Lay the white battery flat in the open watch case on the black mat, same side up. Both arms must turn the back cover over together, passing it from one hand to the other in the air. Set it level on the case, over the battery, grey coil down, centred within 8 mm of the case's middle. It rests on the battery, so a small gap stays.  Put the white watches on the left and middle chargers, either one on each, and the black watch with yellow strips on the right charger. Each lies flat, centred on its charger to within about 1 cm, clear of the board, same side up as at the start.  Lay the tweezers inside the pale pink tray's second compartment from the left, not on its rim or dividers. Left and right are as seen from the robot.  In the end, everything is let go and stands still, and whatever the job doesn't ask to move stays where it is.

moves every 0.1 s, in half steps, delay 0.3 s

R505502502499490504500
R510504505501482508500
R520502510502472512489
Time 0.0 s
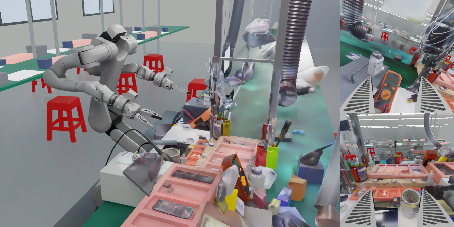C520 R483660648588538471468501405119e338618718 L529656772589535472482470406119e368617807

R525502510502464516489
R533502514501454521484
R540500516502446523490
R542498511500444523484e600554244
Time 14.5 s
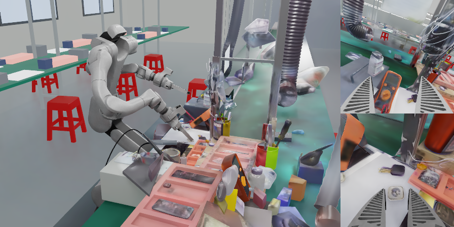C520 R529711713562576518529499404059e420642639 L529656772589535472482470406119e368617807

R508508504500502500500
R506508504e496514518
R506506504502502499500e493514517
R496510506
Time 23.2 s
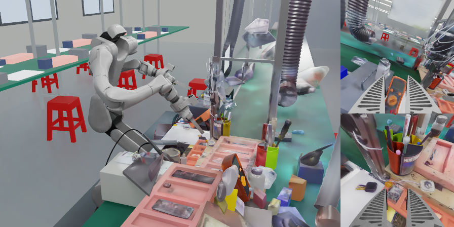C520 R542689691559579513525498403051e431631632 L532651781590534472482469407055e370618815

R461518629498472507500 Le509476550
R461522629498470507500
R463522628498470505500
R466526627499470504500e550496552 Le508482535
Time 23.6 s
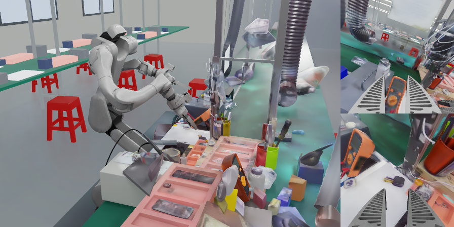C520 R533694717552582523544498410057e438634640 L532651781589534472482469406055e371615821

R469530628499470504500e554490555 Le511478543
R491528605499478503500
R496532591499480503500
R501530561499486503500
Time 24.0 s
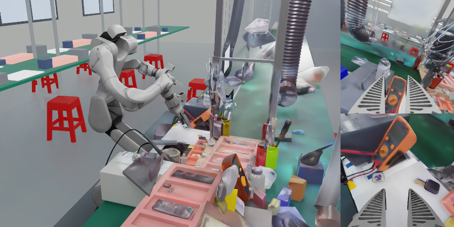C520 R524701742542585531562499421057e447636651 L532651781589535471482470406055e372613825

R503524537501492502500 Le509486526
R503512516e512490504 Le509488525
R502502506e509490497
R504494501
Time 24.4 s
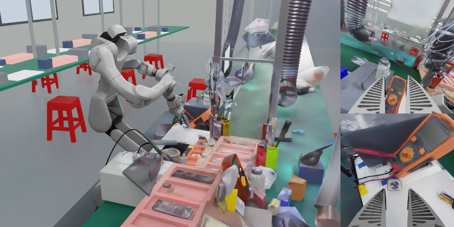C520 R523708757536586535570499429057e453635661 L532651781589535472482470406055e373612827

hold
hold
hold
hold
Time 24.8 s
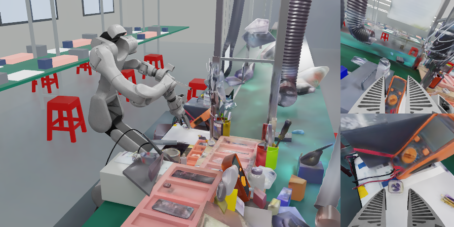C520 R524709759536586536571499430057e454634661 L532651781589535471482470406055e373610829

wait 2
R501500502
hold
R504506505
R508512510
R510514511
R508512510
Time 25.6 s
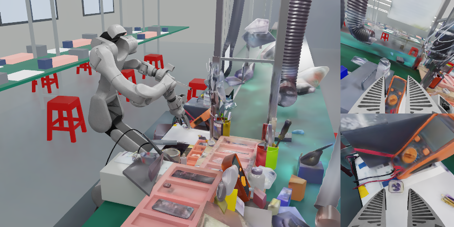C520 R524709759536586536571500430057e454634661 L532651781589535471482470406055e373610830

R507510508
R506506504
R506506504498502501500
R506508504
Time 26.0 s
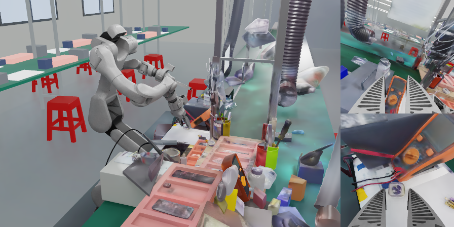C520 R525712761536586536571500430057e455635663 L532651781589535471482470406055e373610830

R505508507e506494504
R501508504e504494501
R505500502
hold
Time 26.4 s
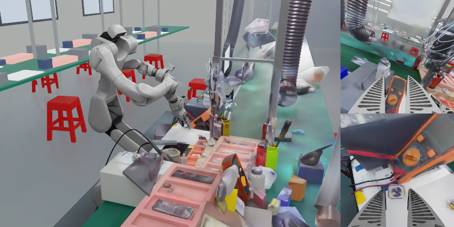C520 R526714762535587535570500429057e456634665 L532651781589535471482470406055e373610830

R500502500500500500476
R500502500500500500476
R500502500500500500489
R500502500499500498493
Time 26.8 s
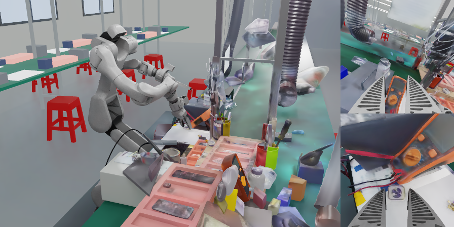C520 R526713762536587535570500429051e456634665 L532651781589535471482470406055e373610830

R500502500499500498493
R499502498500500500493
hold
hold
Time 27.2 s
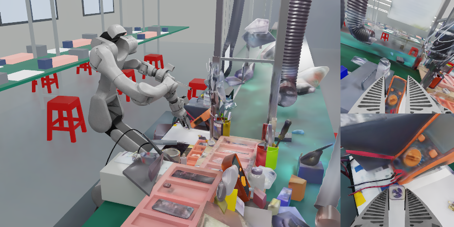C520 R527713762536586535570500429041e456634665 L532651781589535471482470406055e373610830

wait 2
R495486493
R493472487
R495460457
R498456429499502498490
R505460394497506499490
R507464377498508501490
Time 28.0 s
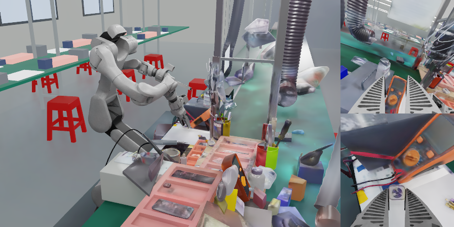C520 R525710761535586536570501429041e456633662 L532651781589535471482470406055e373610830

R510470365497512499490
R508474366497514499490
R506476366500516500490
R508476366500518500490
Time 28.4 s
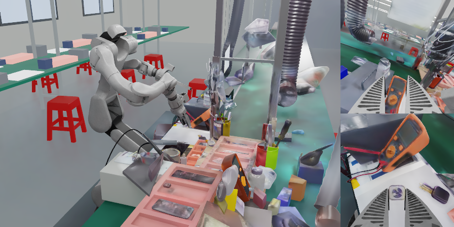C520 R526702741537586534567500426041e451629648 L532651781589535471482470406055e373610830

R507478364498522501490
R508478366500524500490
R510478367500528500490
R506482368500530500490
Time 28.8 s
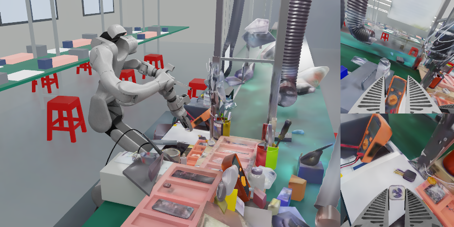C520 R527696711541587528556500417041e440623631 L532651781589535471482470406055e373610830

R508482368498534501490
R506482366498536501490
R508482366500538500490
R506484366500540500490
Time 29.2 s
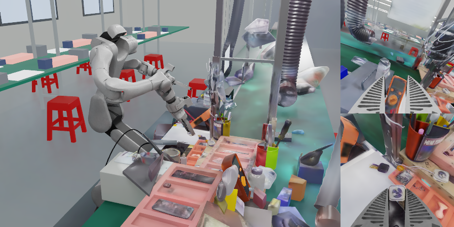C520 R529692688546586520541500409041e430618622 L532651781589535471482470406055e373610830

R508482366500544500490e459490487
R508482368500546500490e467494490
R497496389499540503490
R502492404498536501490
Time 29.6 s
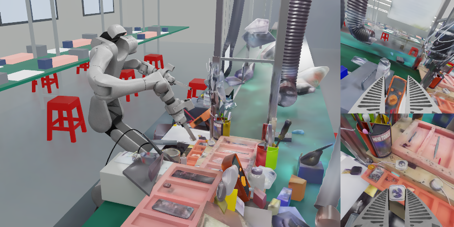C520 R532688661550586507514500401041e421613616 L532651781589535471482470406055e373610830

R506490432500526500490
R502492453500518500490
R502494476500510500490
R503496490
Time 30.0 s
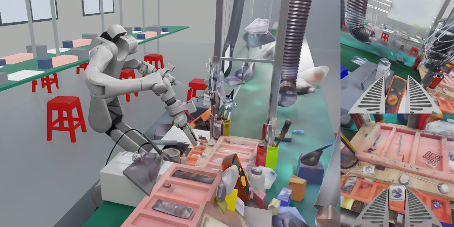C520 R532685640550587493487499401041e417611615 L532651781589535471482470406055e373610830

R504496499
R503496501
R503496501
R503496501
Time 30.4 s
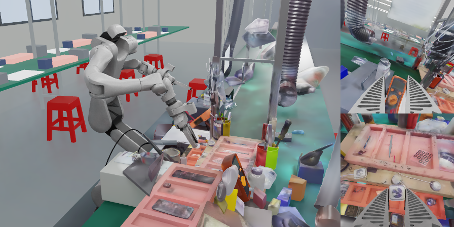C520 R532685636549587490481499402041e416611615 L532651781589535471482470406055e373610830

R503496501
R503496501
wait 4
R512506498
R522512496
R534520494
R538524495
R531518498
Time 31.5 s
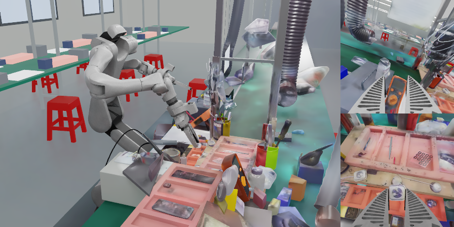C520 R534685635549586490481500402041e418611615 L532651781589535471482470406055e373610830

R523518498
R518520498
R515520499e511496502
R511516500e508492499
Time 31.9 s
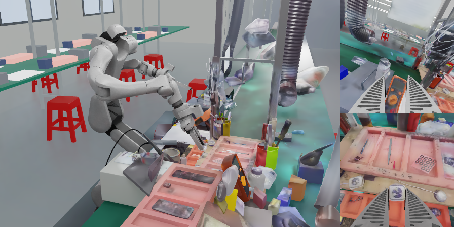C520 R541688634549586490481500402041e424614618 L532651781589535471482470406055e373610830

R517502494
R509506497
R502512499
R499514498
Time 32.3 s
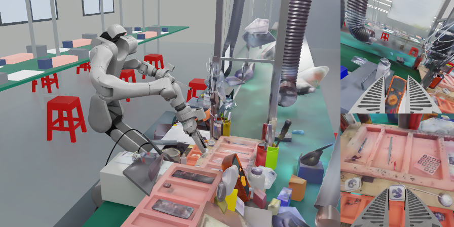C520 R544692634549587490481500402041e426614618 L532651781589535471482470406055e373610830

R499518498
R497520499
R496514501
R494510502
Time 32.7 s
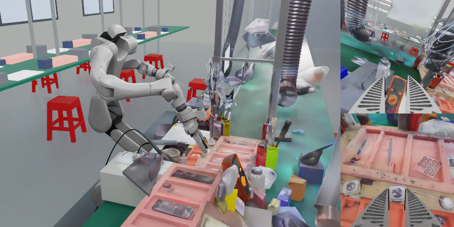C520 R546692633550586490481500402041e427614619 L532651781589535471482470406055e373610830

R494510500500500500514
R494510500500500500513
R496508499501500502510
R498504501
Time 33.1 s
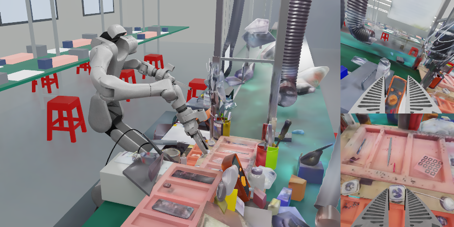C520 R546693634550586490481500402042e427615619 L532651781589535471482470406055e373610830

R496502501
hold
hold
hold
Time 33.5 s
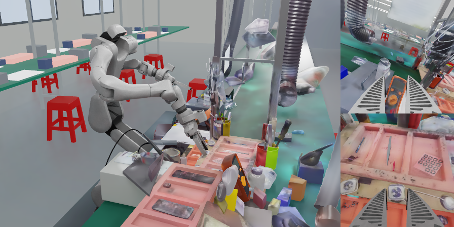C520 R545695633549586490481500402052e427615619 L532651781589535471482470406055e373610830

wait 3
R496484501
R491468503
R487456528497492499500
R484454557497484499500
R487476594499474498500
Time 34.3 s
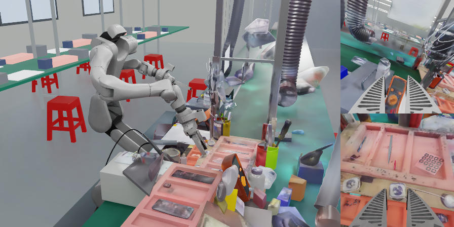C520 R544693634549587491481500402052e426614619 L532651781589535471482470406055e373610830

R495494616499466498500
R495512631500466500506
R499518634500468500506
R503522635499472498505
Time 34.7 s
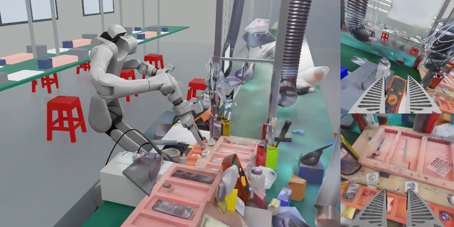C520 R541687649550587497495500400052e427613618 L532651781589535471482470406055e373610830

R504524637499474498500
R505528634500478500500
R507530633500482500500
R513534631500486500500
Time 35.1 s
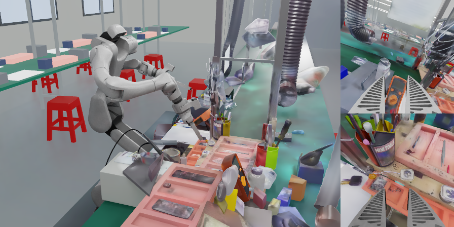C520 R541691675549587508516500401058e434618624 L532651781589535471482470406055e373610830

R515538633502488499500
R520540612501492497500
R524542591
R522538556
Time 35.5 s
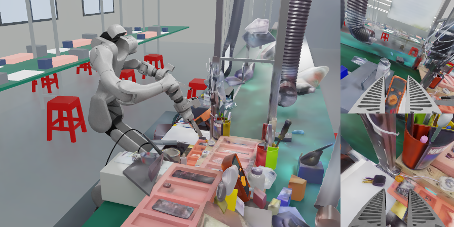C520 R542698701548587514528499404058e444624635 L532651781589535471482470406055e373610830

R518532532502498499500
R509518514e507498508
R504506505
R508494499
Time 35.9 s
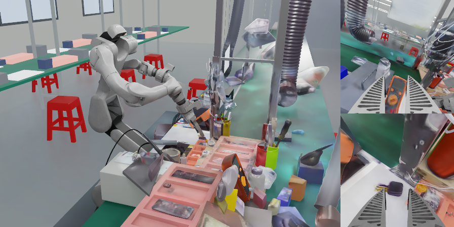C520 R546706716548586515531499405058e450629645 L532651781589535471482470406055e373610830

R506496500
R504498501
hold
hold
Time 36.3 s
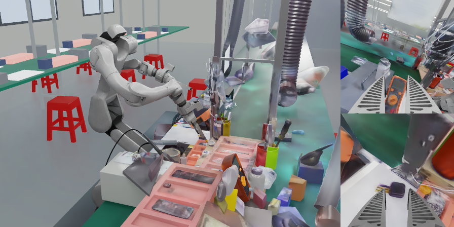C520 R546708717548586516532500405058e451629646 L532651781589535471482470406055e373610830

hold
R505508502
R510516503500502500500
R511518502
R508518506
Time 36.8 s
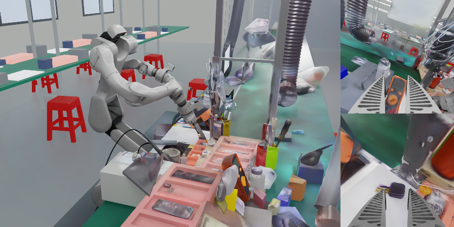C520 R547708717548586516532500405058e451629646 L532651781589535471482470406055e373610830

R504516505
R501512502
R501512502500502500500
R501514502
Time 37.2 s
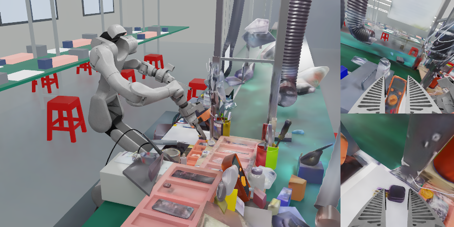C520 R549710718548586516531500405058e452629648 L532651781589535471482470406055e373610830

R501514502e506496504
R503514501e508496504
R508502499
R504500499
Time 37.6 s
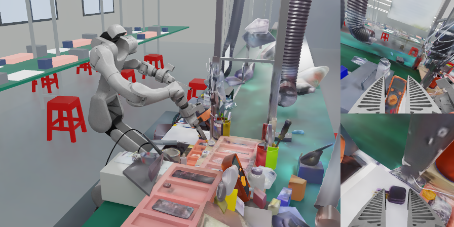C520 R550712718548586515530500405058e452630649 L532651781589535471482470406055e373610830

hold
R502500499498500501479
R502500499498500501479
R499502498498500501491
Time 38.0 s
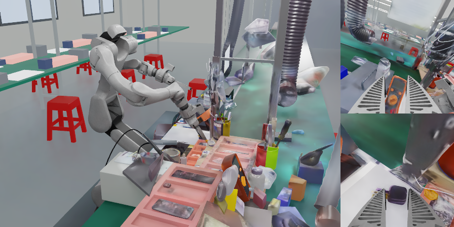C520 R550713718548586515530500405058e452629649 L532651781589535471482470406055e373610830

R497502497500500500493
R497502499500500500493
R500502500500500500493
hold
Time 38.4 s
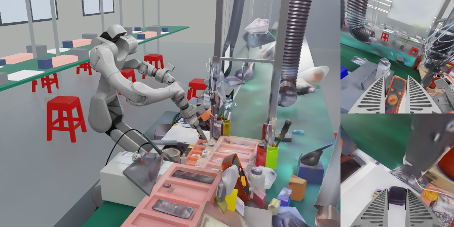C520 R551713719548586515530500405045e453629649 L532651781589535471482470406055e373610830

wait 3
R493486498
R488472496
R478450474
R469436456500502500490
R464434422497506499490
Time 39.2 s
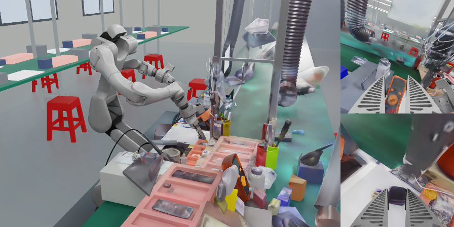C520 R549712719548586515530500405045e452629648 L532651781589535471482470406055e373610830

R458438400497506499490
R461448382497508499490
R463456373497512499490
R467466370497514499490
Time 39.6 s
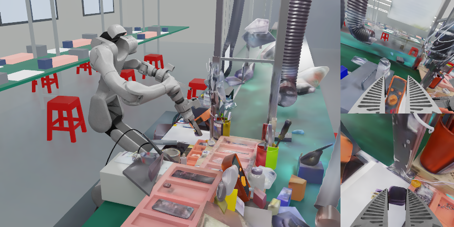C520 R542700709548587515529501404045e447625638 L532651781589535471482470406055e373610830

R468472369500514500490
R468478369501516502490e425452444
R470482366498520501490
R480478367497522499490
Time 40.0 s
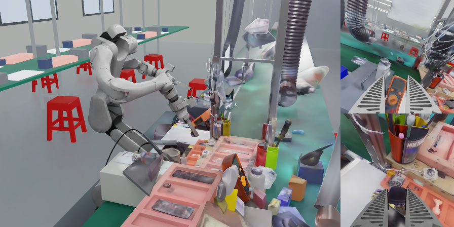C520 R535692685550586511521500402045e433618624 L532651781589535471482470406055e373610830

R483480368500524500490
R483484368500526500490
R484486366500528500490
R485488367500530500490
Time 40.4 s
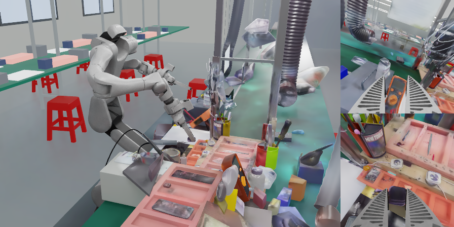C520 R529689660550587504508500400045e419610615 L532651781589535471482470406055e373610830

R487488369500532500490
R492490386500528500490e472496499
R495492402499526498490e481504500
R480514437501518504490
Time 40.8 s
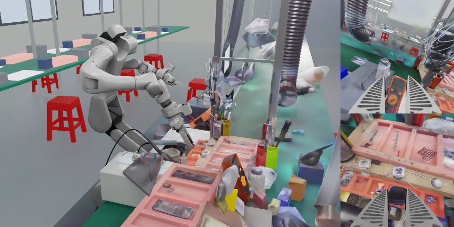C520 R526686633549587494489499401045e409604612 L532651781589535471482470406055e373610830

R489508457501512502490
R500496477500508500490
R501496491
R503496497
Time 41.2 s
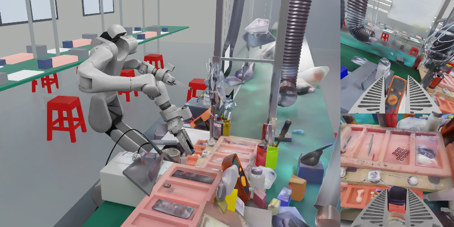C520 R525685617548587487474499403045e406604612 L532651781589535471482470406055e373610830

R504494499
R504494499
R504496499
R502496499
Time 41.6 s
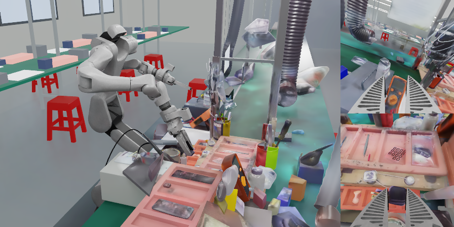C520 R525685615548587486472499404045e406604612 L532651781589535471482470406055e373610830

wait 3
R510504486
R518510472
R526518461
R528522458
R520518472
R515516478500502500490
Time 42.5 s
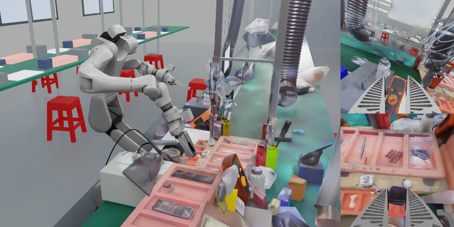C520 R528687609548586485471500404045e408605612 L532651781589535471482470406055e373610830

R514518478
R513516483
R510512486e515520507
R507512489e513520508
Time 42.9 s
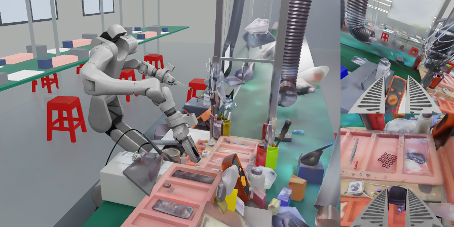C520 R532689604548586485470499405045e412607613 L532651781589535471482470406055e373610830

R492526501
R489526506
R500500500500500500490
R500500500
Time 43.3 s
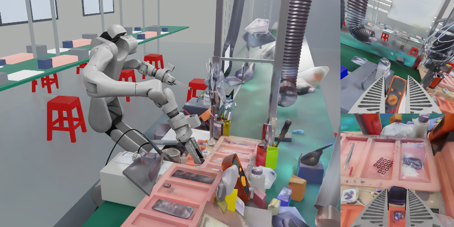C520 R535689600550585484469500405045e414609614 L532651781589535471482470406055e373610830

R499502498500500500504
R497508499
R496506501501498502490
R497506503
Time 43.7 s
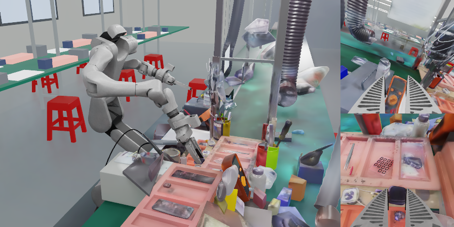C520 R536689600550585484469500405044e414609614 L532651781589535471482470406055e373610830

R496504501
R498502501498500501504
hold
R498502501500500500490
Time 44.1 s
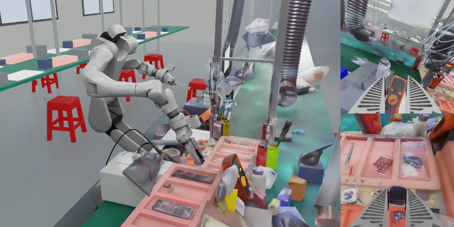C520 R536689600550585484469500405044e414609614 L532651781589535471482470406055e373610830

hold
hold
R500502500500500500504
hold
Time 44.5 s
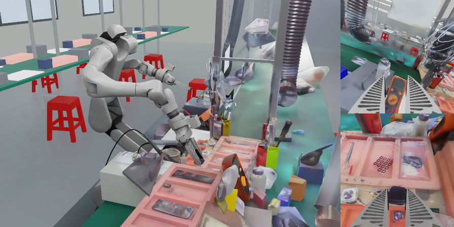C520 R535689600550585484470500405044e414609614 L532651781589535472482470406055e373610830

R500502500500500500490
R498504501502502506490
R496508501503502509504
R499504504503502509500
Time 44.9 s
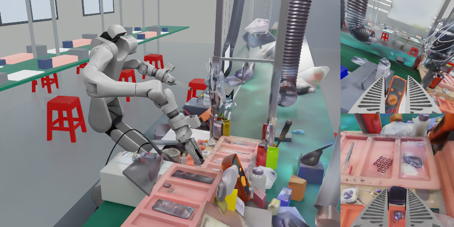C520 R535689600550585484470500405044e414609614 L532651781589535472482470406055e373610830

R499504504503504509490
R501504502503502508490
R503504501501500504504
R503506501
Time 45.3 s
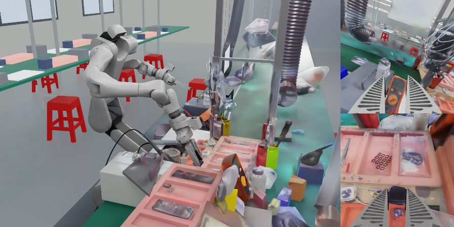C520 R534692600544588485468500405044e418610615 L532651781589535472482470406055e373610830

R501506502501500502490
R501508502
R500508500501500502504
R502508499
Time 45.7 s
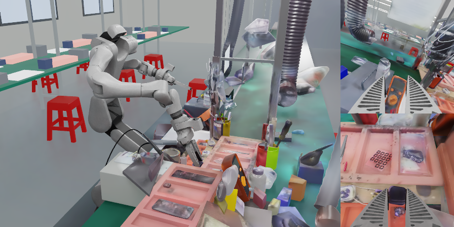C520 R534693600542590485467500406044e421611616 L532651781589535472482470406055e373610830

R502504499500500500490
R501504502
R501506502500500500504
R500500500
